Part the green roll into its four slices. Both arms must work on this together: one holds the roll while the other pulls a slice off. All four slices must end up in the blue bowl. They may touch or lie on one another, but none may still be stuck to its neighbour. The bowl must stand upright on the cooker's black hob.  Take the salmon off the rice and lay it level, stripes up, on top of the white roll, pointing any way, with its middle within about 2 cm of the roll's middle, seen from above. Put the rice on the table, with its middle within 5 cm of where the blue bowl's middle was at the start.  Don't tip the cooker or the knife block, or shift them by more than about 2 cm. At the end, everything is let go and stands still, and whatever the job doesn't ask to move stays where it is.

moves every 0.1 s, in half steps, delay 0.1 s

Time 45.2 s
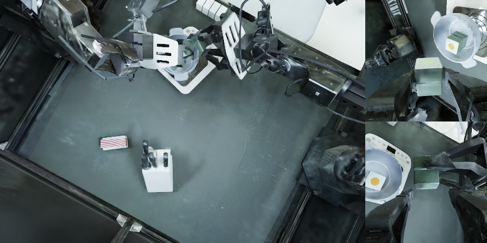C585 R504638300568567529573439470051 L507642306433563540542576451036

R509526513
R502516508
R497512506
R496510505
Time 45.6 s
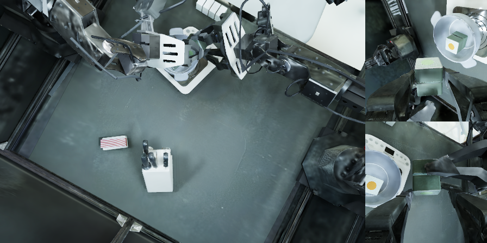C585 R506641301568567530573439470051 L507642306433563540542576451036

R494510506
R494510506503498501460
R494510506503498501460
R498504501500500500463
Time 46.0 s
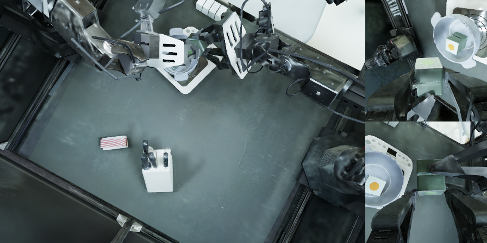C585 R506642301567567531574440470037 L507642307433563541542576451036

R499504498500500500465 L496502497
R500504500500500500465 L495500498
R499502498500500500465 L495500498
R493500490 L496502497
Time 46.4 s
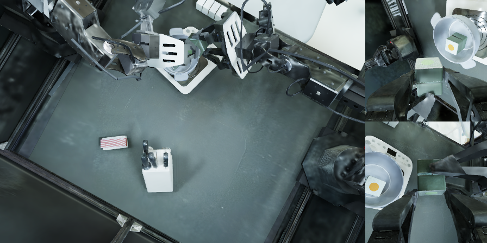C585 R506642302568567531574440470036 L507642307434563541542576451036

R489498483 L496502497
R488496481 L496502497
R487496480
R487494480 L503502505
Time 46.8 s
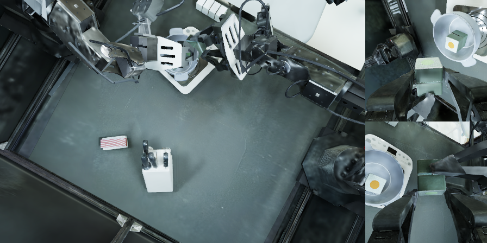C585 R505642300568567531574439470036 L506642305433563540542576451036

R486494478 L504502507
R485494476 L505502509
R486492473 L507502510
R487492475 L507502510
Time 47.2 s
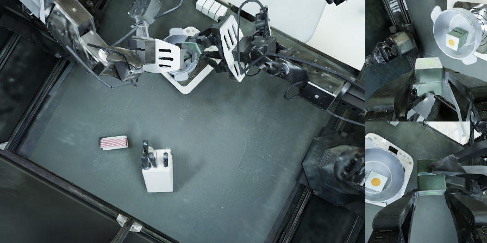C585 R504642299567567532574440470036 L506642305432562539542577451036

R487492475 L507502510
R489492474496506502490 L507502510
R490492473496506500490 L506504508
R493492479 L503500505
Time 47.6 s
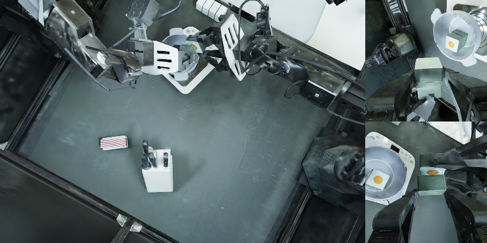C585 R502642298567567532575440470036 L507642307433562541542576451036

R499488489 L489498488
R499490494 L487500484
R501494497 L488498486
R501494497 L491498487
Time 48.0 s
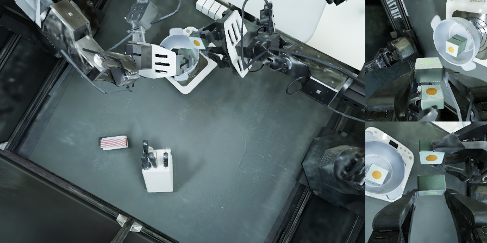C585 R502641296567567531574440470036 L508642308434563541541576450036

R499496498 L494498494
hold
hold
hold
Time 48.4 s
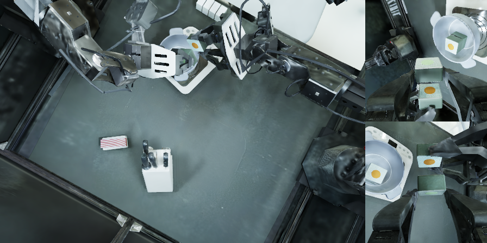C585 R502641296567567530574440470036 L507642306433563540542576451036

hold
R495506503499504516490 L510510493496500497490
R488510504499508532490 L522524486494500494490
R486510512495508541490 L529532478494500492490
R485510519494506544490 L534534475493498490490
R487512523491508543490 L529528469491498491490
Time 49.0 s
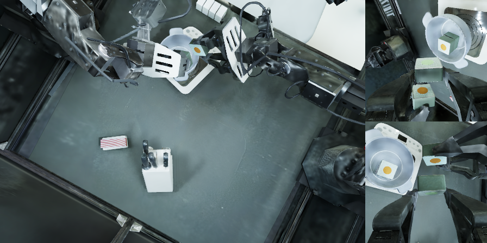C585 R499642296555579526581455463036 L509646304435566538545573449036

R488512524491510543490 L524526465492496493490
R494514531489510540490 L517522459490494494490
R498516535491510539490 L508518455491492496490
R504516537491510534490 L497512452493490495490
